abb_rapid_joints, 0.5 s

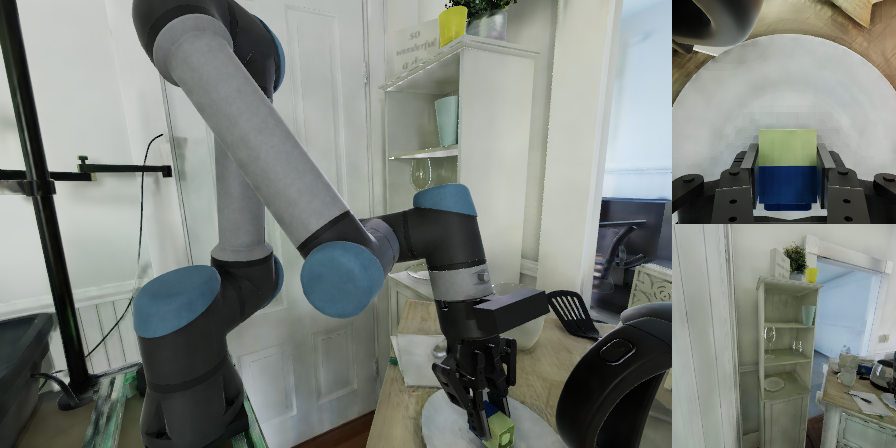R joints -234 -84 137 -156 -102 41, 320 -303 119, -3 -31 -95, -99 12 0, 29. Camera 7 -458 434, 51 84 -18, 85 -53 -4
MoveAbsJ [-234.3,-84.5,137.1,-156.4,-101.9,41.0], vmax, fine, tool0;
g_MoveTo 29.3;

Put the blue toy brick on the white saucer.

MoveAbsJ [-234.2,-83.2,137.6,-158.0,-102.0,41.1], vmax, fine, tool0;
g_MoveTo 0.0;
